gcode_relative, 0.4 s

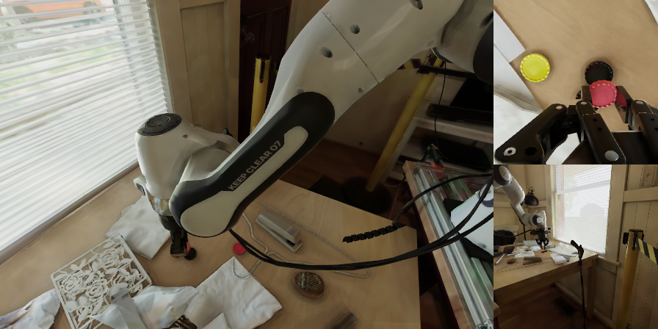R 686 199 41, 2 1 -100, -39 92 0, 30. Camera 471 481 580, 18 -75 -64, -97 -26 4

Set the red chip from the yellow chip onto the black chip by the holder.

G91 G1 X0.0 Y0.0 Z0.0 A0.0 B0.0 C0.0 S0.0
